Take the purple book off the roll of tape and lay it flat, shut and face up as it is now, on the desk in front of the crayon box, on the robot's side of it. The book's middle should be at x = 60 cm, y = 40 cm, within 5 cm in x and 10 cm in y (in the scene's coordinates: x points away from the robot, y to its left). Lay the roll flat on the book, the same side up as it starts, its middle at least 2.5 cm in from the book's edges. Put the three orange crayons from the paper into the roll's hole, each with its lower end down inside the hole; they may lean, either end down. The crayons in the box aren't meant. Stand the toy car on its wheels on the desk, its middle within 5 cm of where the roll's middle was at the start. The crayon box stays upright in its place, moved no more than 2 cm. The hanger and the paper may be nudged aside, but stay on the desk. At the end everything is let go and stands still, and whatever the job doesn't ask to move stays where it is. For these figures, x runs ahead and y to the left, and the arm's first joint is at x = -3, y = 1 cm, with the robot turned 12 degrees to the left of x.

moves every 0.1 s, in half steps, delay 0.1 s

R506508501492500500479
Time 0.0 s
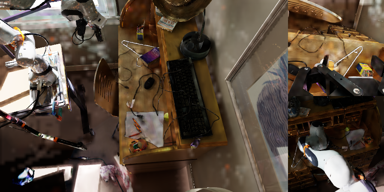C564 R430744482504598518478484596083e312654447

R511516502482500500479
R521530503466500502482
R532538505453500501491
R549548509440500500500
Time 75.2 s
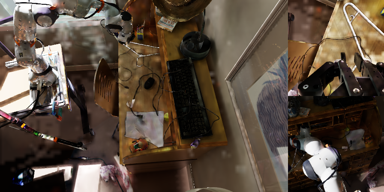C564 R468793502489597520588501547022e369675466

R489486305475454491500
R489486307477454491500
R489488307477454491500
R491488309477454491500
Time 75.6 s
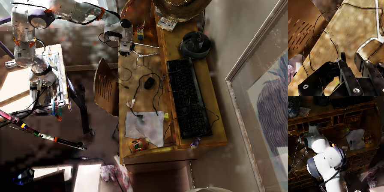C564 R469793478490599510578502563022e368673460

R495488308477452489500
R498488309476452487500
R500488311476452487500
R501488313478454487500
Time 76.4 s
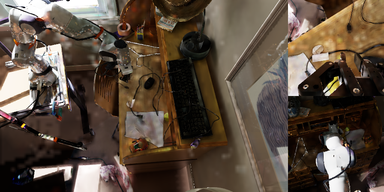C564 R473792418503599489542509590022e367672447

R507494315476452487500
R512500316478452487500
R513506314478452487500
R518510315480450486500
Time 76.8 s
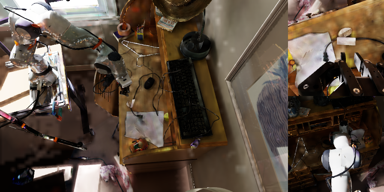C564 R473792394512598482525514596022e367673440

R525512319482450486500
R534514321486450485500e524550412
R540516322488450482500
R544520323487450480500
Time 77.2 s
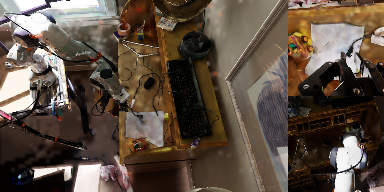C564 R473793366523595479503521598022e368677428

R547524324489448480500
R547526335491452480500
R549524342493454479500
R548520363495462481500
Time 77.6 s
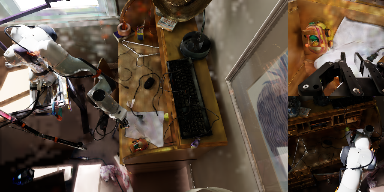C564 R475797341536592482481526595022e368686412

R548518382496466482500
R544514409499472486500
R541510429499476488500
R535504457500484492500
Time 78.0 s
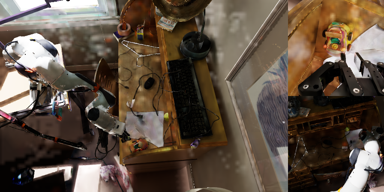C564 R478800324545588486469530590022e367697399

R529500477501490496500
R525496492501492498500
R522494499500494498500
R516494498
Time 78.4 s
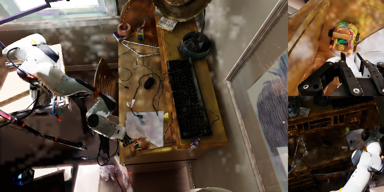C564 R480801320547587488466530589022e367702396

R512496497
R508498498
R506498499
hold
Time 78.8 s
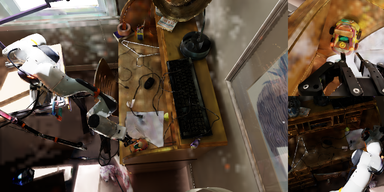C564 R482800319548587489464531588022e367703396

hold
hold
hold
hold
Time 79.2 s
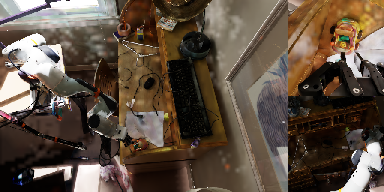C564 R482800319548587489464531588022e367704395

R500512498501498494540
R501526496503496485540
R504542491504494474540
R502556483504494464540
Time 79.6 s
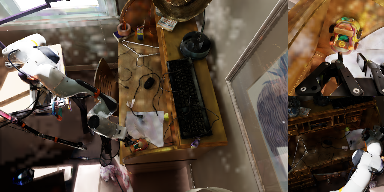C564 R483802320551586491463531588036e366705394

R504564481503496462540
R504566483502496465533
R514560489501498471525
R527552492499500478517
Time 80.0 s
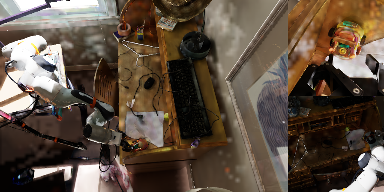C564 R483811318564577496464534587070e361714386

R541546492499502486509
R550544494498502490500
R550540494496502493500
R548538495497502495500
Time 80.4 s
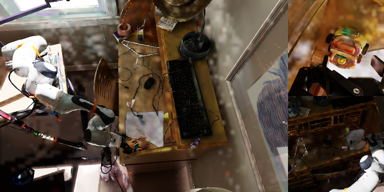C564 R486819317568573497466535587083e361723384

R535526494
R523514492
R513506493
R509500496
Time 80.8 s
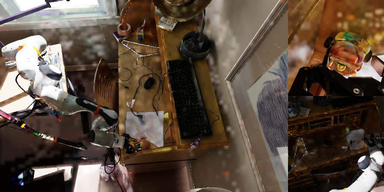C564 R490823316570571496468537587083e364730385

R506498499
R507500503
R505502505
R503504503
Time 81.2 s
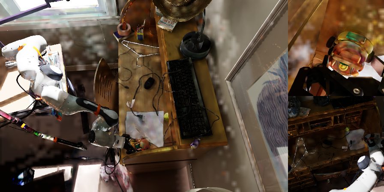C564 R491823316571571496468537587083e365731385

R499504502
R496504499
R496504499
R498500499
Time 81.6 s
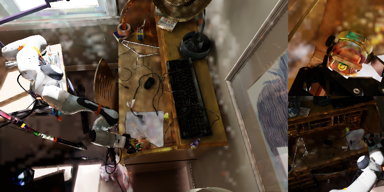C564 R491823316570571496467537587083e365731386

R498500499
hold
hold
R500498500500500500460
R500498500500500500460
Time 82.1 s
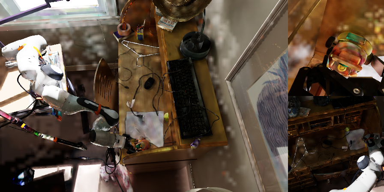C564 R491823316570571496467537587081e365731386

R500498500500500500460
R499500502500500500460
R499500502500500500460
R499500502500500500460
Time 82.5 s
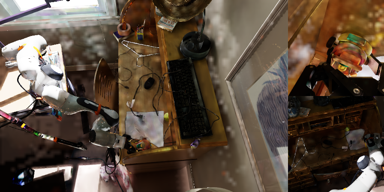C564 R491823316570571495468538587071e365731386

R499500502
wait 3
R497482507
R496464509
R493436522
R490410535
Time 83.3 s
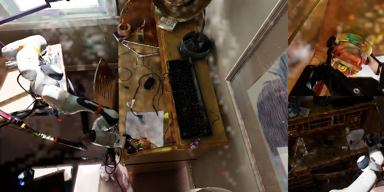C564 R491822317570571495467538586071e365728386

R484404572502498501490
R478410606502496501490
R469428647503494503490
R464442675503492503490
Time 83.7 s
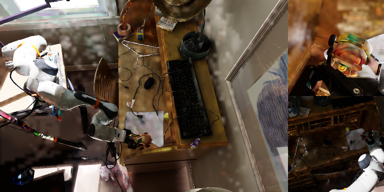C564 R493811325571570497465539585071e363718386

R458452693503492505490
R455456698503492505490
R458458695501492506490
R463462690499492504490
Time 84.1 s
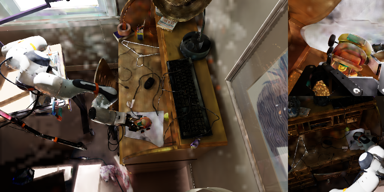C564 R493806352571570502460538583071e359705388

R472466685499494504490
R482470683499494504490
R493476678499496504490
R505480676499496504490
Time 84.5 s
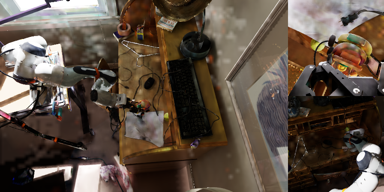C564 R492802381570571508453538580071e359696394

R516482673499496504490
R524484671499496502490
R531486665499496502490
R534490659497496503490
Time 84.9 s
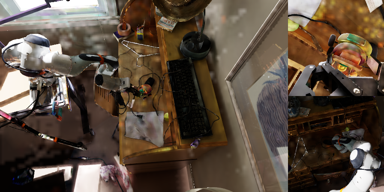C564 R497802415569571514447537576071e367693404

R537494654497498503490
R542492652497498503490
R551490652496498501490
R557488651498498499490
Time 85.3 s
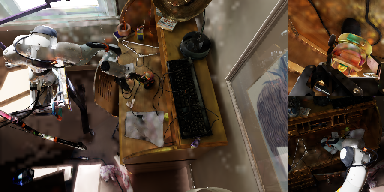C564 R501804439566573517441536573071e376692416

R559492653498500499490
R559496653498500499490
R559504646
R559508642500502498490
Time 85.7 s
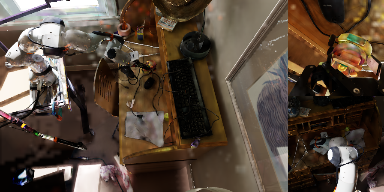C564 R507805465565574519437537569071e384694433

R555512627
R553520611
R549538577504504499490
R545554551504504499490
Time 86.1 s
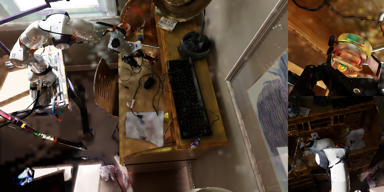C564 R512807486565574520436538567071e388697450

R539564517504506499490
R535568494504508499490
R532558486503508497490
R530546487503506495490
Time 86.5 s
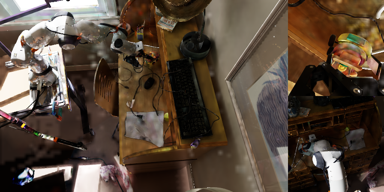C564 R513817491564575520436537567071e392705455

R529524491501504494490
R528508495501504494490
R524496498503504493490
R520496497
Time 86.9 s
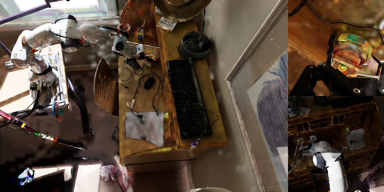C564 R515822490564574519437537568071e393710455

R518496498
R518496498
R516496498
R512496497
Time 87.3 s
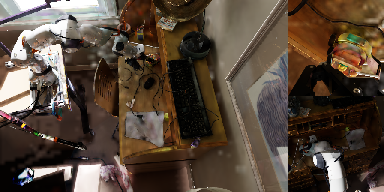C564 R516822490565574519438537569071e394710455

R506498499
hold
hold
hold
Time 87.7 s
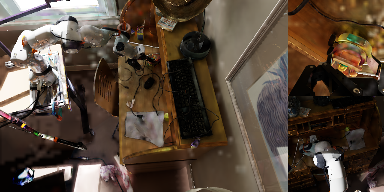C564 R517822490566573519439537570071e394712454

hold
hold
hold
hold
R498498499499500502514
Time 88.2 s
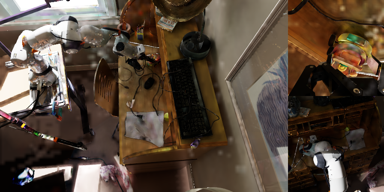C564 R517822490566573519439538569071e394712454

R498498499499500502512
R498498499499500502512
R496498499499500502507
R485488497
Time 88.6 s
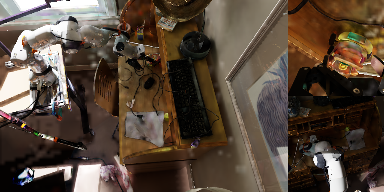C564 R517822490566572519439538569083e394712454

R476476493
R456456488
R438442482
R423422477
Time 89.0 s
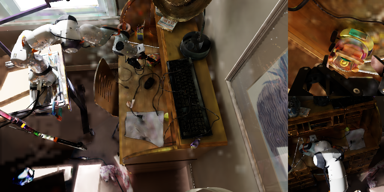C564 R516818490567572519439539569083e392707453

R412408476
R408392475
R404382476
R406386477
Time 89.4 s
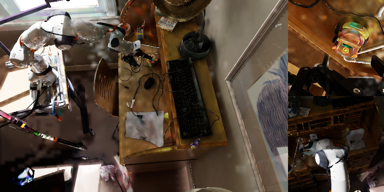C564 R510806487567572519439539569083e388697450

R409398481
R416420485502500508500
R425440489504500507500
R440466492504502507500
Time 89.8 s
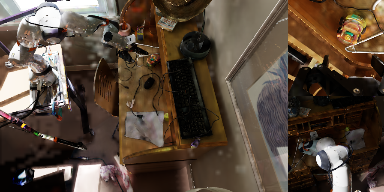C564 R503790485568571519439541568083e379683448

R453486493504502509500
R464500496504502509500
R471504501504502507500
R475504500504502507500
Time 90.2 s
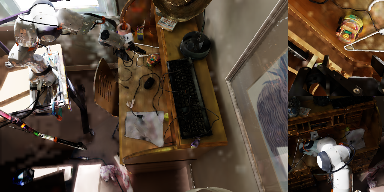C564 R499787484567571519438540568083e375679447

R477502499504502507500
R481498498503502505500
R487496499
R492496500
